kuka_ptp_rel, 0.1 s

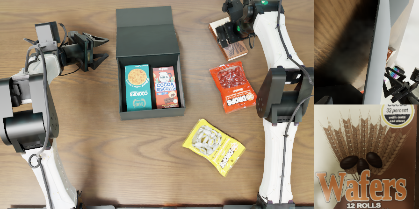R joints 2 150 136 -59 -7 -19, 574 -219 38, 29 12 -95, 36 -93 0, 89. L joints 9 128 80 -7 56 -66, 508 195 75, 46 -76 -46, 58 -13 81, 48. Camera 34 47 903, 33 -2 -95, -1 -100 2

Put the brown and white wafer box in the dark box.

R: PTP_REL {A1 0.02, A2 0.15, A3 -0.36, A4 0.61, A5 0.01, A6 0.02}
R: GRIP(89.4)
L: GRIP(49.3)
